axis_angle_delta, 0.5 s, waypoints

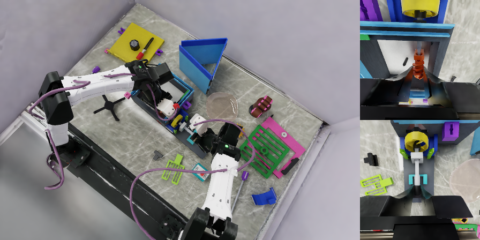R 351 -136 68, 5 70 -72, 100 -8 0, 22. L 373 101 74, -2 -30 -95, -100 8 0, 30. Camera 201 -149 883, 20 15 -97, 58 -81 0

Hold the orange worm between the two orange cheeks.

right position: 0.0 0.0 0.0; rotation: 0.85 0.53 0.04 0.1; gripper: 0.6
left position: -0.1 -0.8 0.1; rotation: -0.99 0.07 -0.11 8.3; gripper: 1.7
